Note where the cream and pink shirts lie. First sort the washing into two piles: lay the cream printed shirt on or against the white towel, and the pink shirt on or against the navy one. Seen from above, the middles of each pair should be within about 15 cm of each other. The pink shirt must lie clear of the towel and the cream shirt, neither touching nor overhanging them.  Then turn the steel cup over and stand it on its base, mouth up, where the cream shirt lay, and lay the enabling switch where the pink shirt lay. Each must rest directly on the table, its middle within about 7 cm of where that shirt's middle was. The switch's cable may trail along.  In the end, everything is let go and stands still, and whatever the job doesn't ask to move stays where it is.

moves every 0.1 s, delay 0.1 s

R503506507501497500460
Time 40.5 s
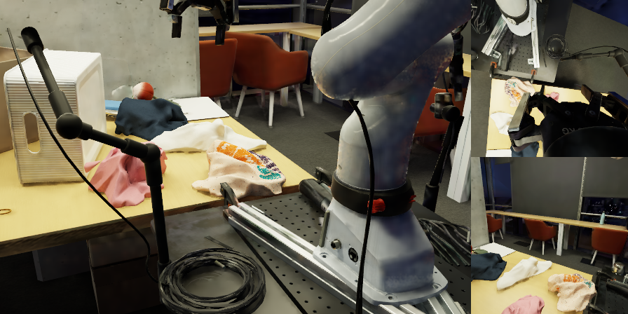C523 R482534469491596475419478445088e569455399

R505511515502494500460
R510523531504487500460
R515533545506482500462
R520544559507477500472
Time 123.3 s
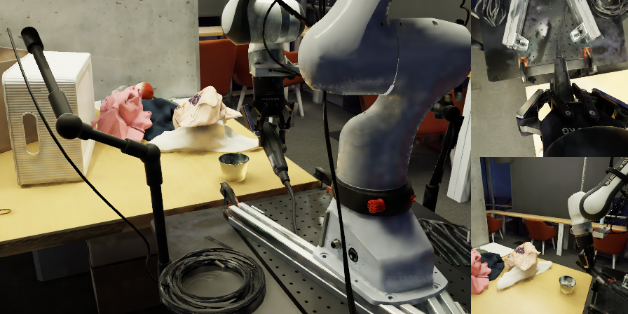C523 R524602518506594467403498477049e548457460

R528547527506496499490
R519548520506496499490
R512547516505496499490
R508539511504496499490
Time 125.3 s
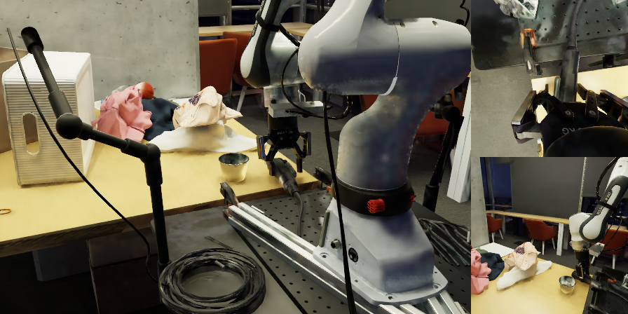C523 R532625525507596473403500474071e549467476

hold
R503499493500497500500
R506500487500494500500
R506501484500493500500
R506499485500493501500
R504496490500495501500
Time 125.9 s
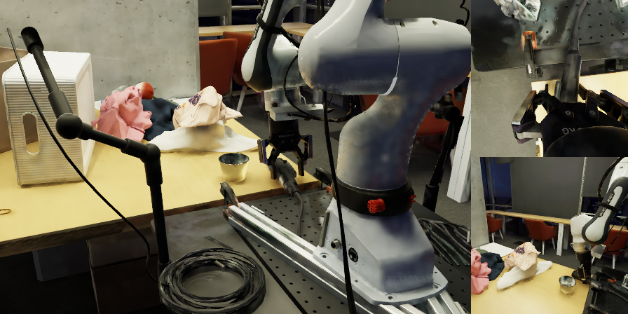C523 R533627521509596473404500471071e549467476

R503494495500496501500
R503494498501497501500
R502494500
R502495499
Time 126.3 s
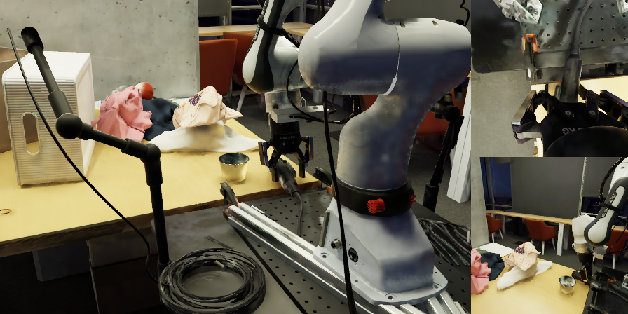C523 R533626520509596473405500470071e549466476

R502495499
R502495499
R501496500
R501497500
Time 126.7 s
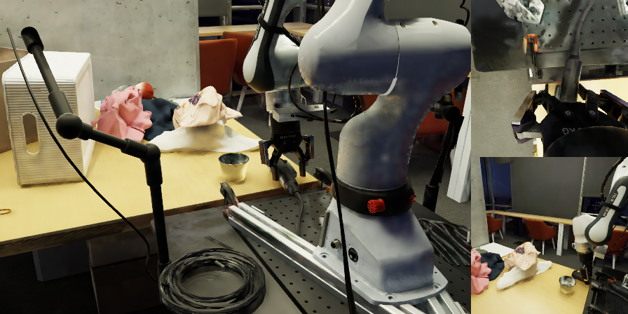C523 R534625520509596474405500467071e549466475

hold
hold
hold
hold
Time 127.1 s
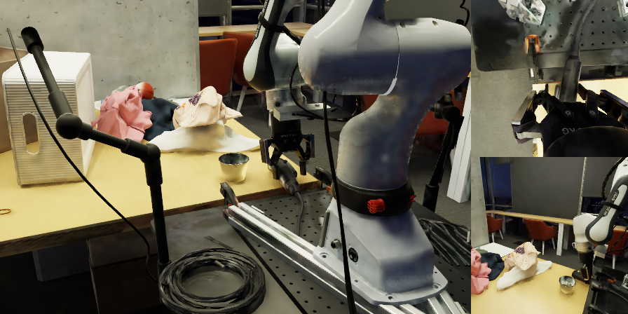C523 R534625520509596474406500467071e549465474

R497501500499506500488
R494501501499511500488
R492501502499514500491
R493501502499512499460
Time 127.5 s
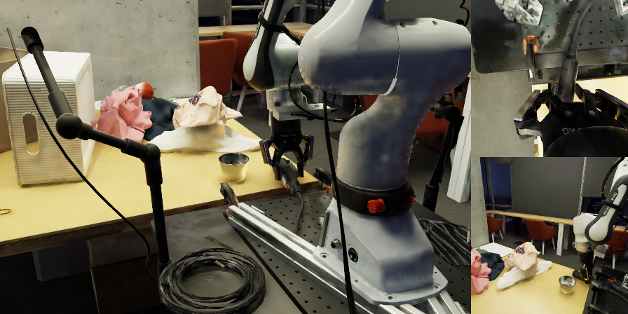C523 R533625520507596474404499472059e549465474

R493501503499508499460
R494501503499505500460
R495501503499504500460
R495501503499504500460
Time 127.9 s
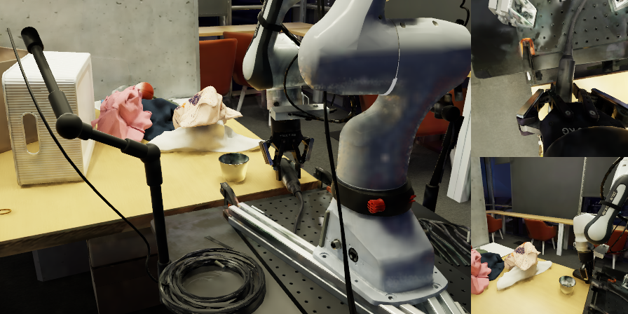C523 R533625520506596473403500476047e549465474

R495501503499504500460
R496501503499503500490
R496501503
R497502503
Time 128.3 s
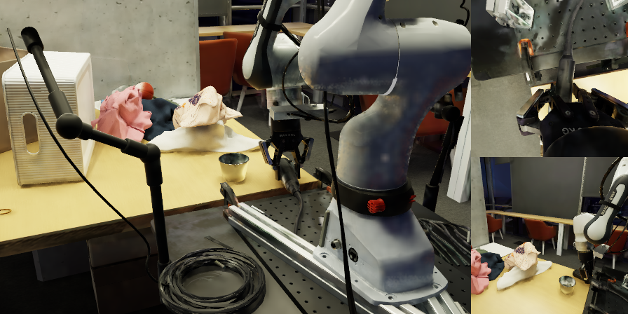C523 R532625520505596473402499479047e549465474

R497502502
R497502501
R498502500
R498501500
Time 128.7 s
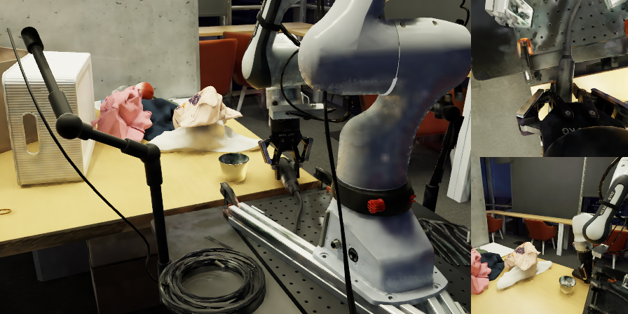C523 R532625521505596472402500480047e549466475

R498501500
R498501499
R499501499
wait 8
R499499501
R499496502
R498493503
R498491505
R500488506
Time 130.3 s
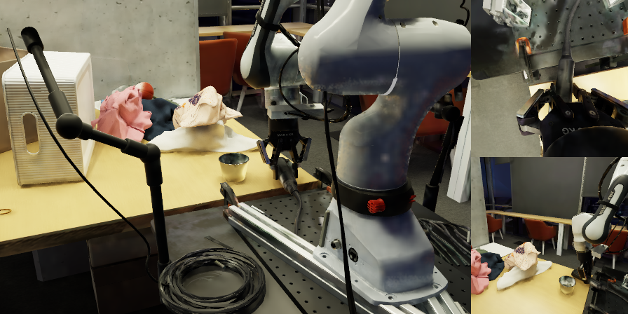C523 R531625521505596472402499479047e548466475

R501486508
R502484509
R502483509
R503481509
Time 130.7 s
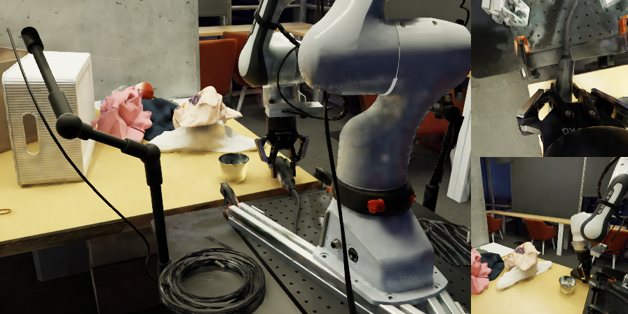C523 R530624522505596472402499480047e548466475

R503480508
R504479508
R504477507
R504476507
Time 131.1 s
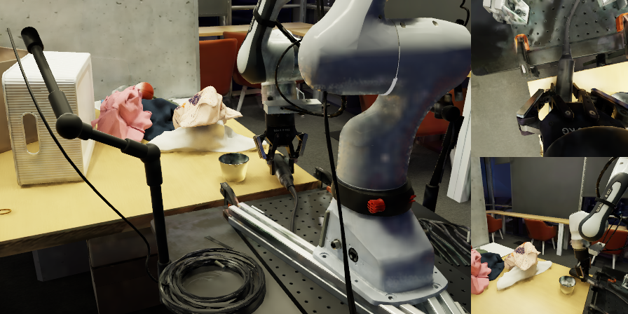C523 R529622524504596472402499480047e548466475

R504475506
R504475506
R504475506
R503475507
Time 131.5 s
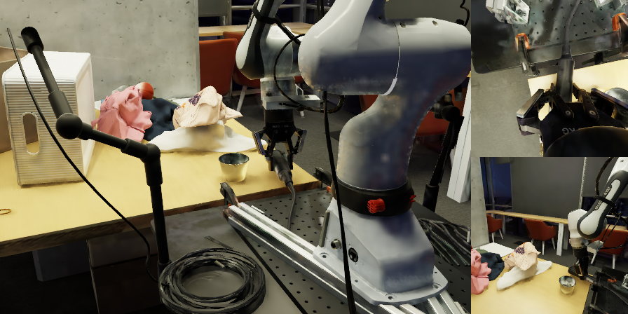C523 R528620526504596472402499480047e548465474

R503476507
R503476507
R503476507
R503476507
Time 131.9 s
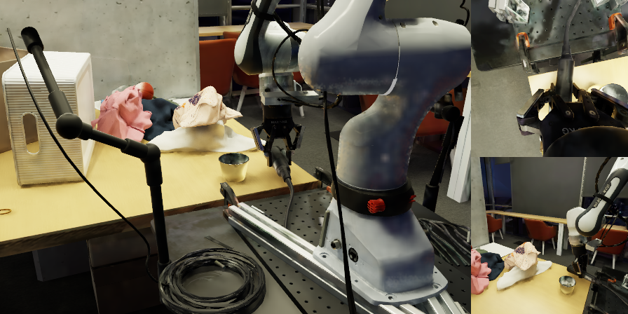C523 R527618528504596472402498480047e548465473

R503475507
R503475506
R503475506
R503475506
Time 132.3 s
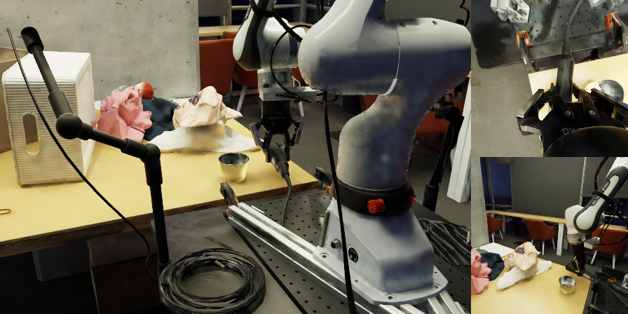C523 R526616530504596472402498480047e548464473

R503475506
R503475506
R503475506
R503476506
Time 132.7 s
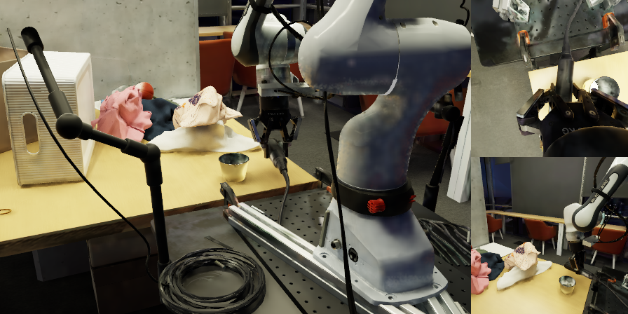C523 R525614531504596472402498480047e548464473

R502476506
R502476507
R502476507
R502476507
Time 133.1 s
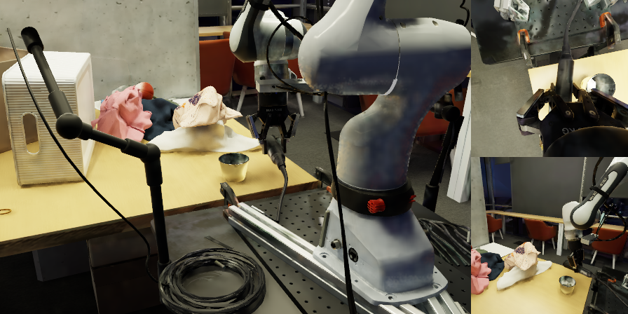C523 R524612533504596472402498480047e547464472

R502476507
R502477507
R502477507
R502477507
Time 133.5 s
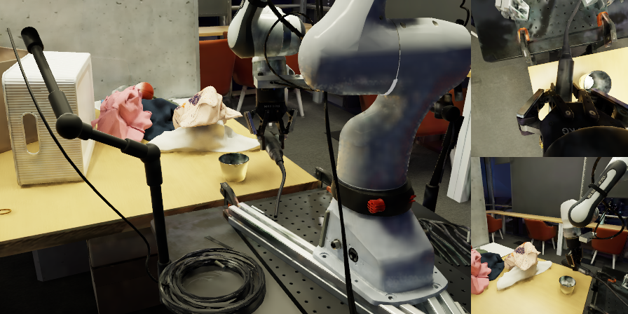C523 R523610535504596472402498480047e547464472

R502477507
R502477507
R502477507
R502477507
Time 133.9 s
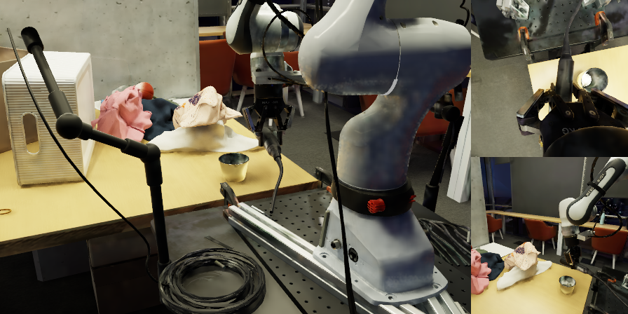C523 R522608537504596472402498479047e547464472

R502478507
R502478507
R502478507
R502478508
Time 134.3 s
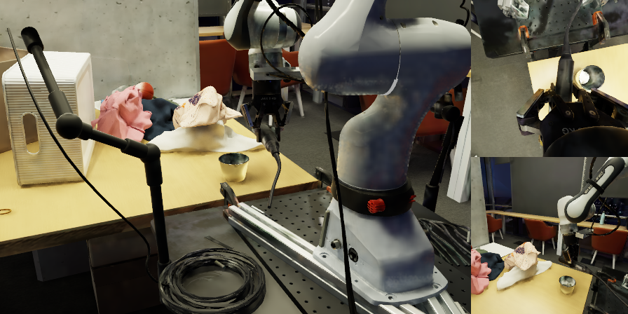C523 R521606539504596472402498479047e547464472

R502479508
R502479508
R501479508
R501480508
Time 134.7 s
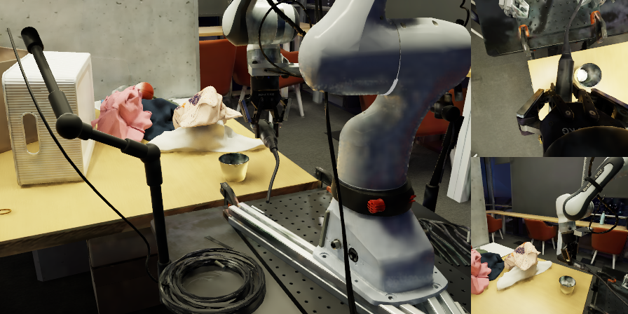C523 R520604541504596472402498479047e546464472

R501480508
R501480508
R501481509
R501481509
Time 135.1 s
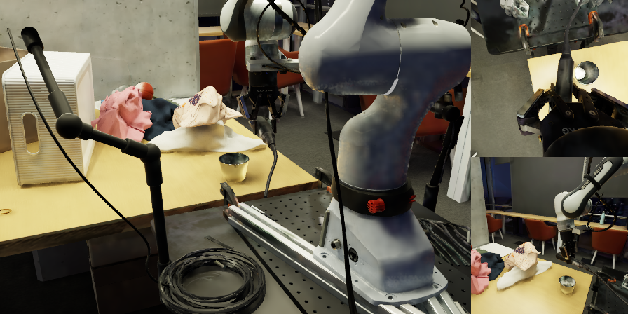C523 R518601543504596472402498479047e546464472

R501482509
R501482509
R501482509
R502484508
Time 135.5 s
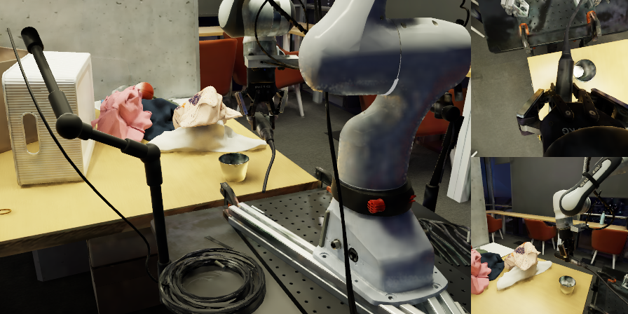C523 R517599545504596472402498478046e546464472

R503486506
R504487504
R505488503
R505488502
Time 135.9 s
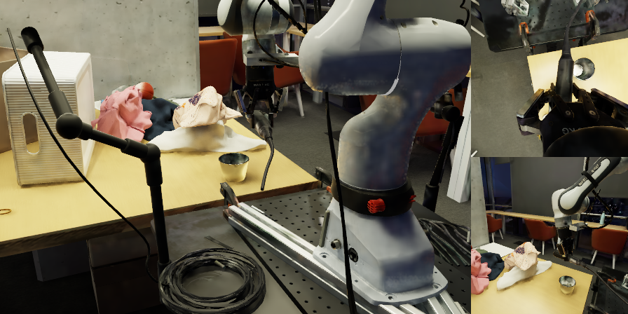C523 R517599546504596472402498478046e546464473

R505489502
R505491501
R505493500
R505495499
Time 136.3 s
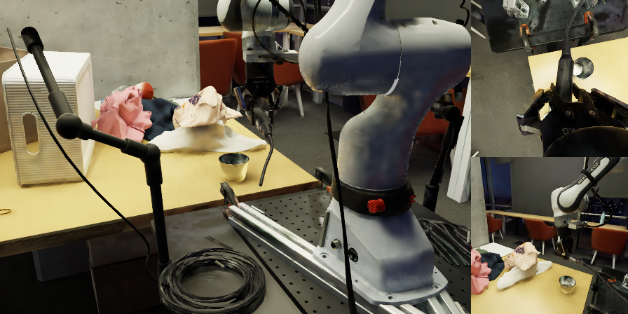C523 R517597547504596472402498479046e546464472

R504497498
R502499498
R501500497
R501501497
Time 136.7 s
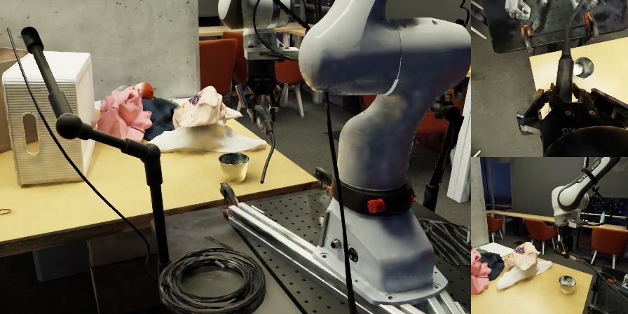C523 R518596547505596472402499480046e546464472

R501501497
R502501498
hold
hold
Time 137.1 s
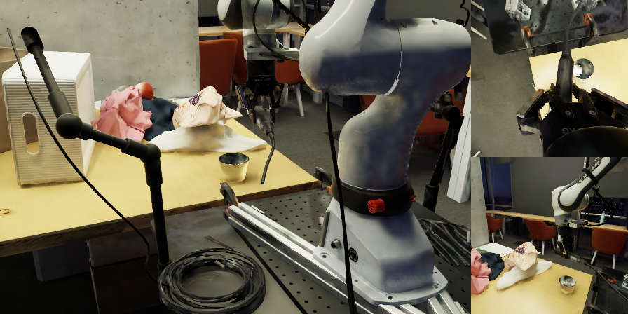C523 R518596546505596472402499480046e546464472

hold
R500501502
R500501502
R500501502
R500501502
R500501502
R500501502
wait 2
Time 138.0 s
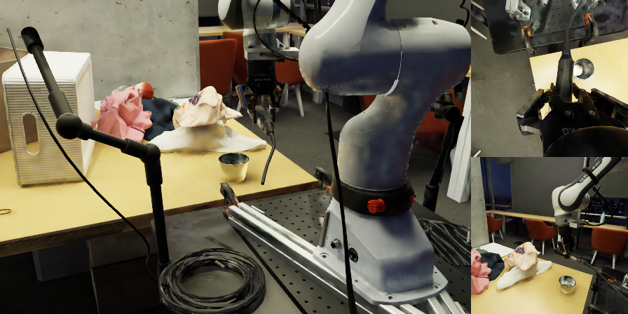C523 R518596546505596472402499479046e545463471

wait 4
R494498497500499500490
R488496493500498500490
R475491486499496500490
R464486479499494499490
R450483472499492499490
R441482466499490499490
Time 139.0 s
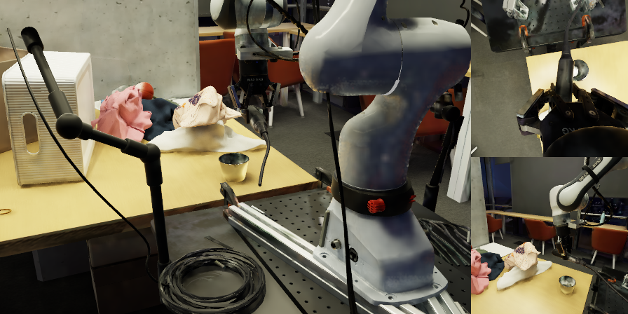C523 R509594543507596473404499474046e543463470

R434485465499489499490
R432490465499488499490
R431494467499487499490
R431497471499487499490
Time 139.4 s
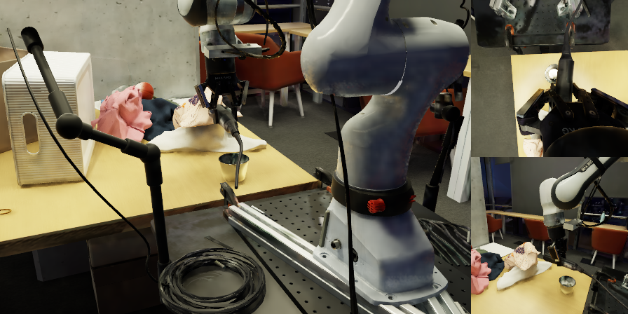C523 R488592533510596475408499461046e537462466

R429499475499487499490
R427501478499488500490
R426505480498488500490
R426508480498488499490
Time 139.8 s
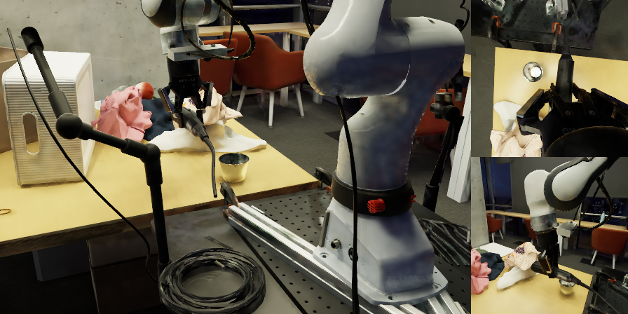C523 R466591524512597479414500448046e530464466

R431518483497489499490
R436527486497490499490
R449540491497493499490
R460550496497496498490
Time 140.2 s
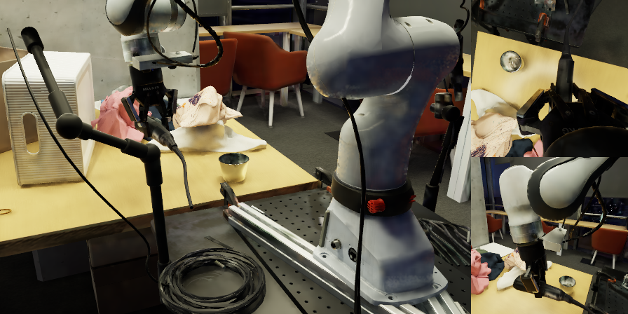C523 R450595518515597481421500439046e522469468

R472555501497498499490
R479558506
R485555508
R488550508
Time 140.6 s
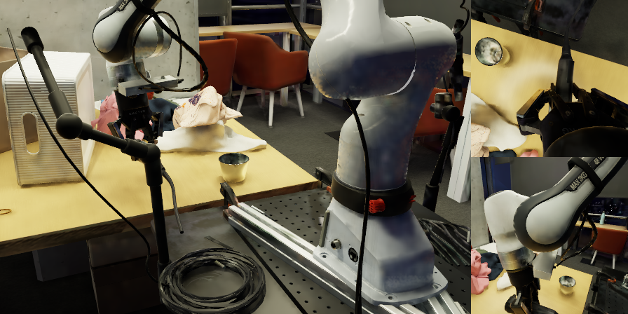C523 R443612516516597480423500436046e514479475

R490539506
R491529505
R491520504
R492515504
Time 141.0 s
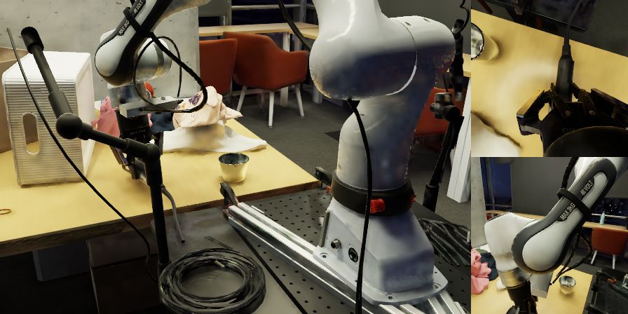C523 R442622517516596479423499436046e511485478

R493511504
R494510504
R494508504
R494507504
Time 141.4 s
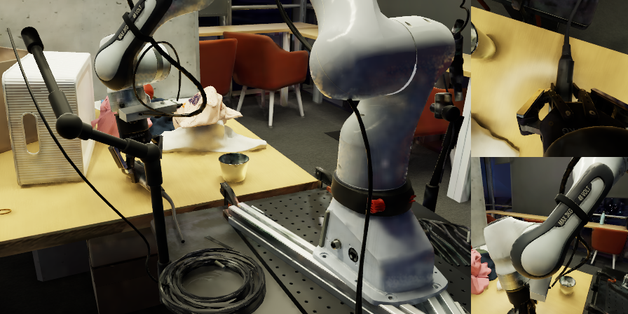C523 R442623517516596479423499436046e510487479

R494506504
R494506504
R495506504
R496505503
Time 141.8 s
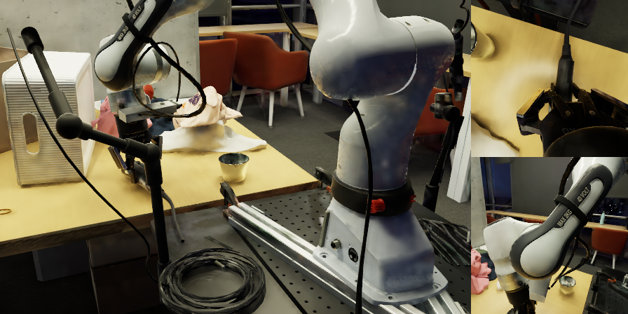C523 R441624517516596479423499437046e510487479

R497504502
R498502501
hold
hold
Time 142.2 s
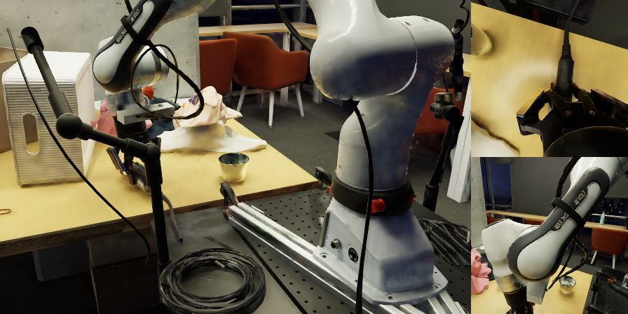C523 R440625518516597479422499437046e509489479

R502500499
R502500498
R502500498
R502500498
R502500498
R502500498
R502500498
R502500498
R502500498
R502500498
R502500499
hold
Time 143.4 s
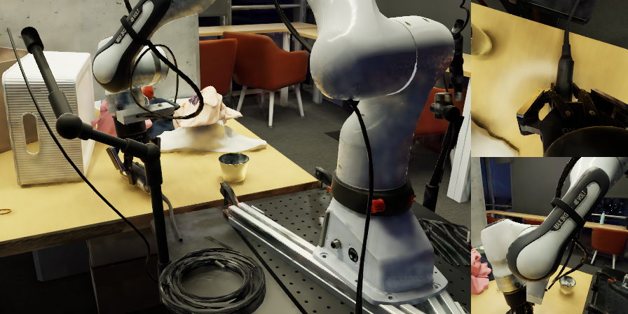C523 R440625518516596479422499437046e509489479

hold
hold
R501500499500500500528
R501500499500500500528
R501500499500500500528
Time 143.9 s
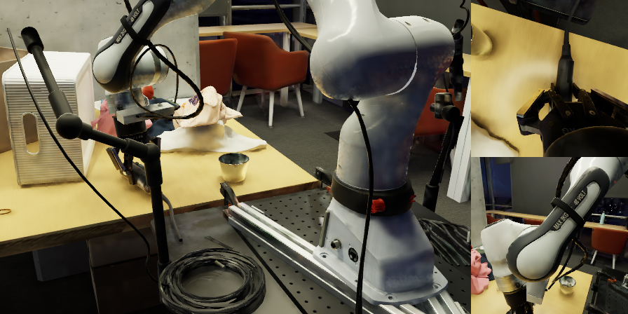C523 R440625518517596479422499437053e509489479

R500500500501500500521
R499500501501500500512
hold
hold
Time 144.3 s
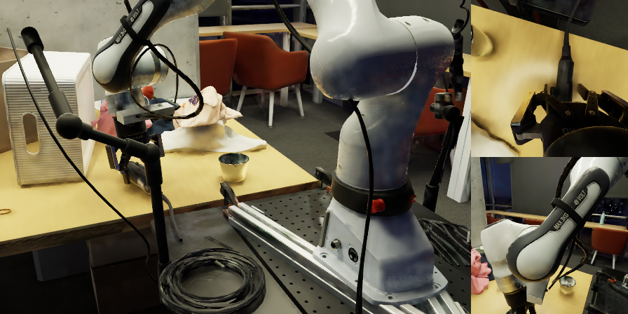C523 R440625518517596479422500437075e509489479

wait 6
R499494500
R500488500
R501474500
R503462499
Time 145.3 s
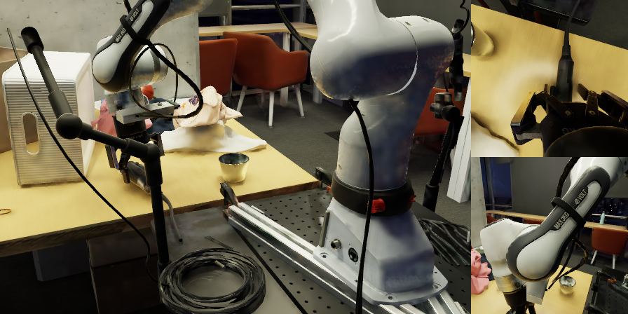C523 R440624518517597480422500437075e509488479

R507445497
R511433495
R514423493
R516417492496500501500
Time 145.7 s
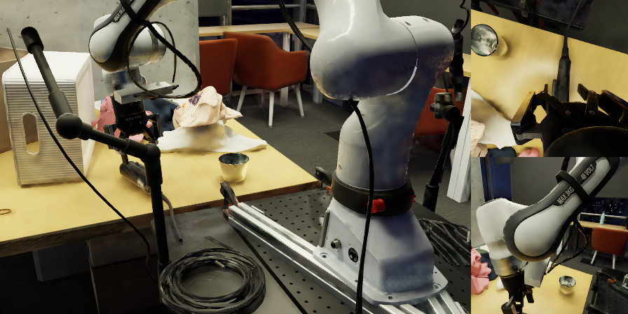C523 R440607521517597483422503437075e513480474

R516421491495500501500
R517427491495500502500
R514441490495499502500
R512453490495499502500
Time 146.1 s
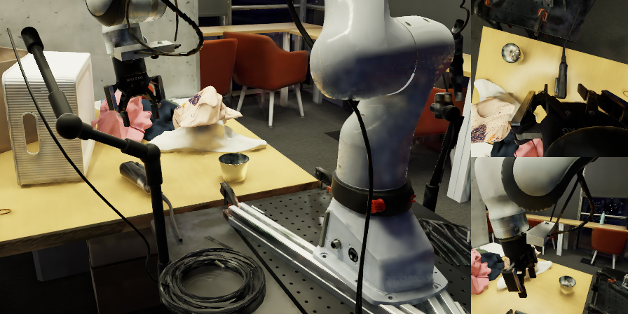C523 R443584523517597484421504438075e518470467

R509468489494499502500
R507478489494499502500
R505488489494498502500
R504495490494498502500
